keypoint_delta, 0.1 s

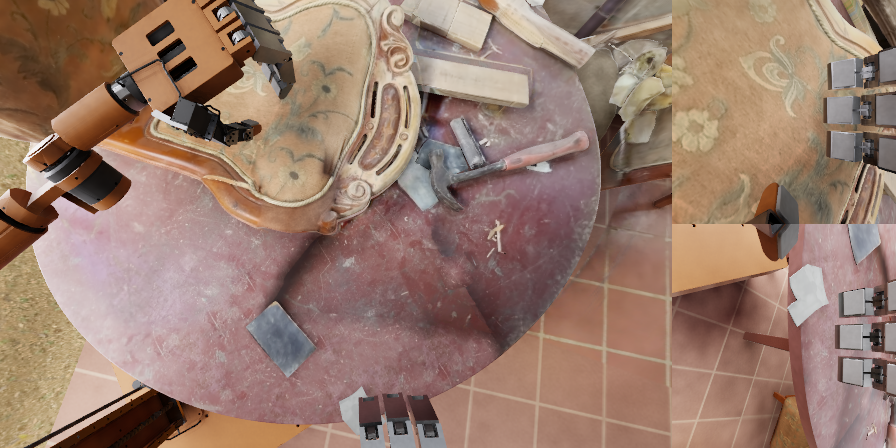R 55 529 -263, -10 99 9, -70 -1 -71, 71, tips -133 -45 138, -174 -126 130, -150 -155 128, -126 -181 116. L -133 451 305, 7 100 4, 21 -6 98, 61, tips -132 58 131, -154 125 129, -129 152 129, -104 177 117. Camera 565, 1 98 21, 100 -1 0

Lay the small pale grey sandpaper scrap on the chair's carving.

R504500500495498500503500505t499499499i501501499m500500500r500500500 L498501503499500495501499504t500500500i500500500m501499500r500500500
